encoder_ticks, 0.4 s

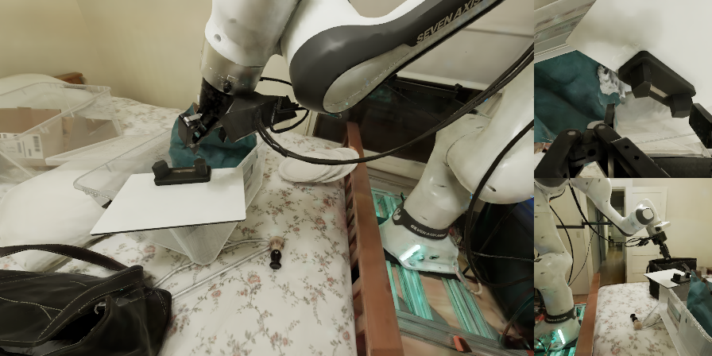R joints -3 -8 20 -131 -25 142 61, 563 128 377, 41 -20 -89, 44 90 1, 70. Camera 352 469 608, 16 -75 -64, -96 -27 8
2013,1955,2281,553,1768,3659,2743,70

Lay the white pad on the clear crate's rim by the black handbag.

2010,1945,2283,545,1766,3660,2744,70
